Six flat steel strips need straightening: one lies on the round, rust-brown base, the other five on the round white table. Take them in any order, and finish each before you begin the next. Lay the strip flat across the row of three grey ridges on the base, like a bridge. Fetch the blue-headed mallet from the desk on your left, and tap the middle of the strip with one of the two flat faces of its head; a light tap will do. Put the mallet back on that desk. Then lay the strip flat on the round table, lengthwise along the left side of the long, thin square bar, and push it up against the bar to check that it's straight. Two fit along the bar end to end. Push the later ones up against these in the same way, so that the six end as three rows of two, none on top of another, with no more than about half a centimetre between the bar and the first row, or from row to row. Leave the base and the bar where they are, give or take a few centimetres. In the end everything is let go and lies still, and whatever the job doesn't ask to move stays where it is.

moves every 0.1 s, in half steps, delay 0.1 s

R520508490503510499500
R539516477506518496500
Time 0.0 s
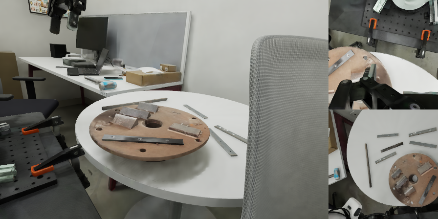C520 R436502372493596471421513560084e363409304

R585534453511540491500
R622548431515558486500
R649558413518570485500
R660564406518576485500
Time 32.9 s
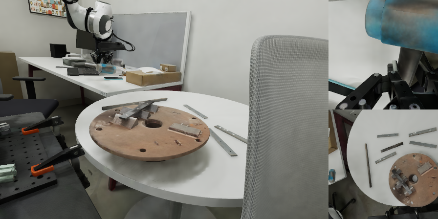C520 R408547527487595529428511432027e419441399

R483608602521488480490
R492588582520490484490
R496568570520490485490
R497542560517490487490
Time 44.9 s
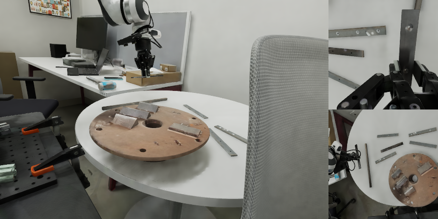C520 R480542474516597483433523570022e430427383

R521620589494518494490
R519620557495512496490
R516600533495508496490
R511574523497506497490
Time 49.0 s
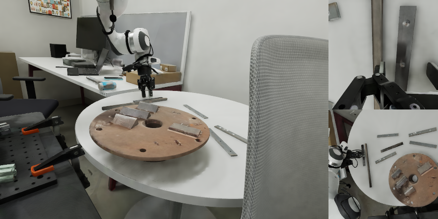C520 R482573489517596478440528575060e432459401

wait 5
R505502497
R509508497
R519508487
R529508476
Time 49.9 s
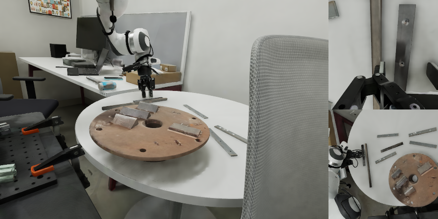C520 R482574489517596479440528575060e432459401

R526506479
R528506472
R523506468
R522506465
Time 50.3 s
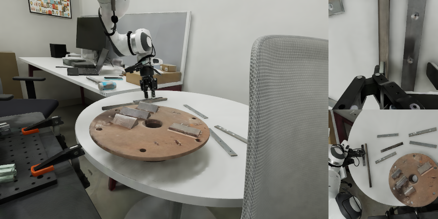C520 R486574488518596479440528575060e433460400

R515506467
R512506464
R500500500500500500500
hold
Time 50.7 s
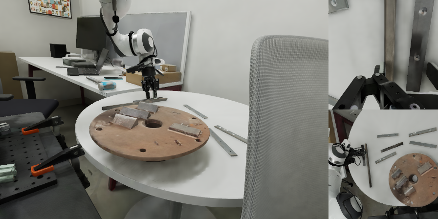C520 R488574487518596479440527576060e434459400

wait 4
R501482498
R501462498
R496468501
R490476499
R482488496
R479494493
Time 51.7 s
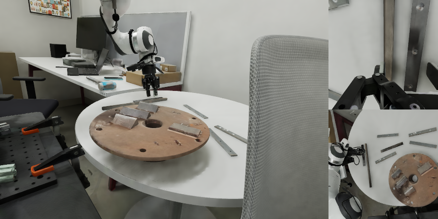C520 R488571489519596481440527576060e434459400

R482496490
R487496487
R490496486
R492496485
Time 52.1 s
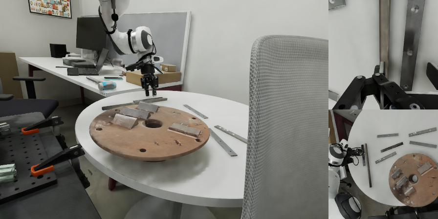C520 R487571490519596481440527575060e433459400

R492496485
R492496485
R494494487
R494494492
R496492494
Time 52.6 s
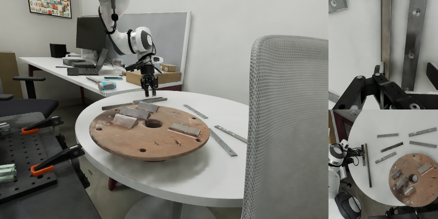C520 R487571488519596480440528575060e433458400

R497494497
R497496497
hold
hold
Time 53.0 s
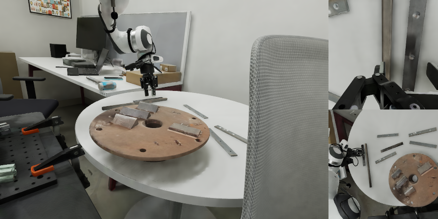C520 R486570488518596479440528575060e433457400

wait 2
R503502503
R501500503
R501500504
R501500504
R501500504
R503510505
R502520507
R502524507
R501528509
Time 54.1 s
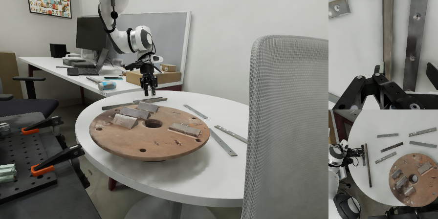C520 R486571487518596479441528576060e433457400

R503524509
R504520512
R507518511
R509520509
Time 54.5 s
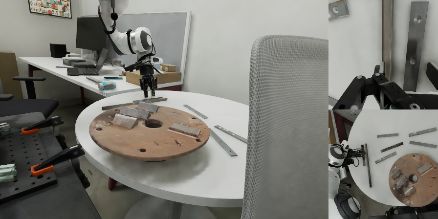C520 R485572487518596478441528575060e433457400

R516520501
R521518492
R519518494
R518516489
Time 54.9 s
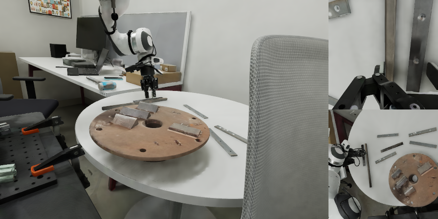C520 R487573486518596478441528576060e433458400

R516512489
R516510489
R515506488
R513506485
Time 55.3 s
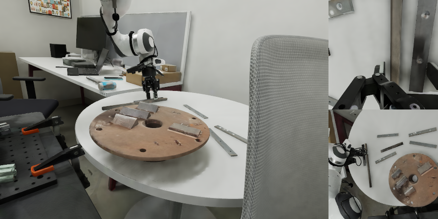C520 R489574485518596479442528576060e434457399

R513506485
R512506483
R512504483
R511504485
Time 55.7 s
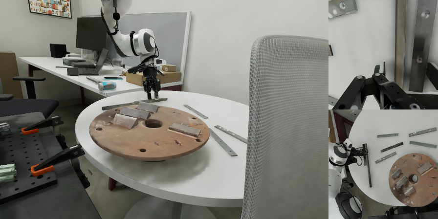C520 R490574484518596479442528577060e435457399

R508504488
R505504491
R504504495
R504504495
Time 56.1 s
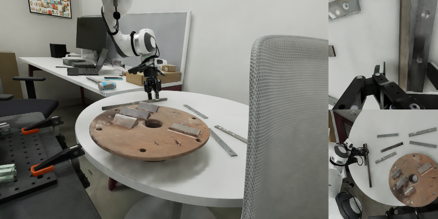C520 R491574482518596479442528577060e435456398

R504504495
R504504495
R504504495
R501504496
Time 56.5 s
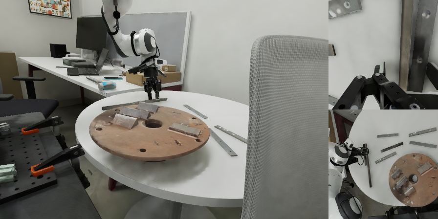C520 R491574482518596480441527576060e435456398

R501504498
R501504498
R501504498
R501504498
R501504498
R500504500
R500504500
R500504500
R500504500
R497494501
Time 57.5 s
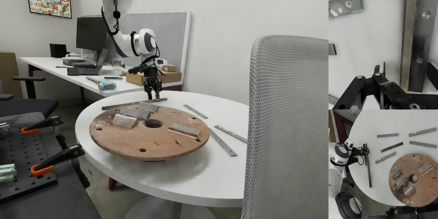C520 R492574482518596479440527575060e435455398

R497484503
R497462503
R497440503
R509406492502508501481
R520378477502516501481
R549390442506534502484
R569414413510552501494
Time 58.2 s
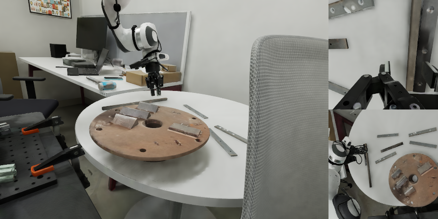C520 R495565480519596480443528577044e436450395

R590448387514570503500
R601474373516578503500
R605488375518582502500
R605490381519582500500
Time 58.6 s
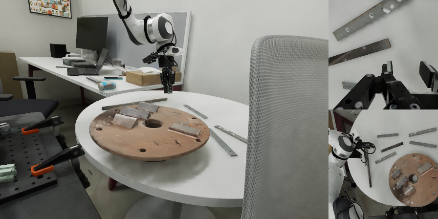C520 R511558462513597479469524592042e441442387

R605488387520584498500
R603486393520584498500
R604484396522584499500
R607484399522584499500
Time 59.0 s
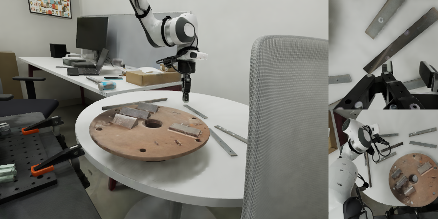C520 R530560441505598482507518598042e448440379

R611484400522584497500
R615484401520582496500
R618486406520582496500
R623490410520582496500
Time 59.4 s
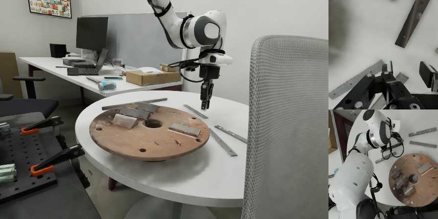C520 R547559419501599488546510588042e455440371

R619492428520574496500
R612496442518568497500
R588500470515552499500
R568498491511540499500
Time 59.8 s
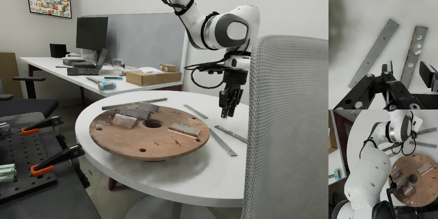C520 R562559401500600496573503568042e461442364

R543496516508526501500
R527492532506516500500
R516490539506512500500
R513488538506508502500
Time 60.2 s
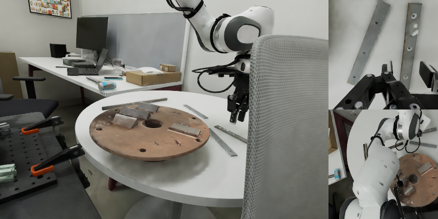C520 R568560397500600498581501559042e464446362

R511488537506508502500
R511488535506506502500
R513488532504504499500
R515488526
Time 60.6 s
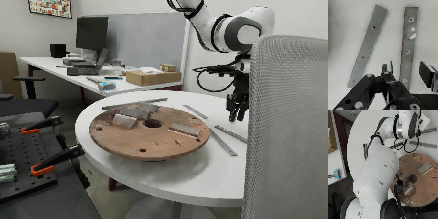C520 R567560399499600499582502557042e464447362

R514488515
R511490506
R507492498
R502496494
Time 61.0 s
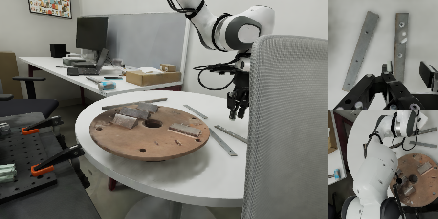C520 R569559402500600500582500557042e465449363

R499500496
R497500497
hold
hold
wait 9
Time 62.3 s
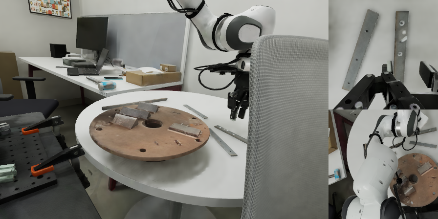C520 R569559402500600500583500556042e465449363

hold
R500518500
R500538500
R502554501
R505562504
R509556505
R510550508
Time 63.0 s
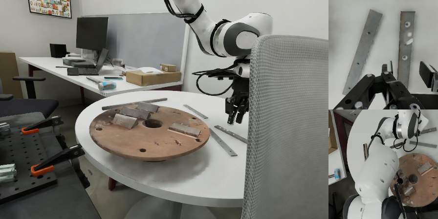C520 R568565401499600499583501556042e465451364

R512542508
R514532509
R516528509
R515528511
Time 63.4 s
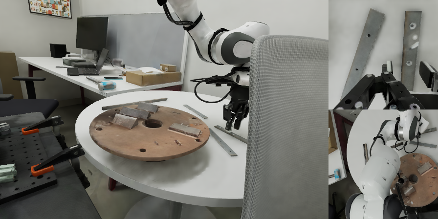C520 R567570401499600499583502556042e466453364

R515524511
R517524512
R517524512
R519522513
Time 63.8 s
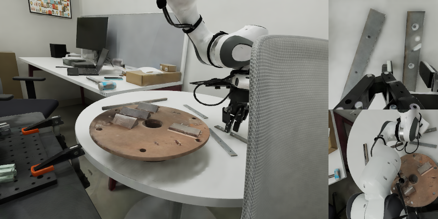C520 R567572400499600499583502556042e466454364

R519520513
R519516513
R519514513
R519512513
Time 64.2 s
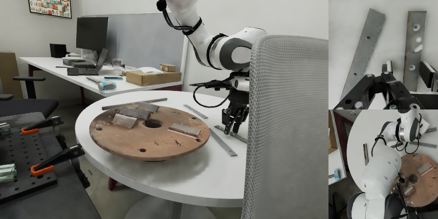C520 R567573400499600499583502556042e466455365

R518510510
R516510509
R513508506
R507506504500498500460
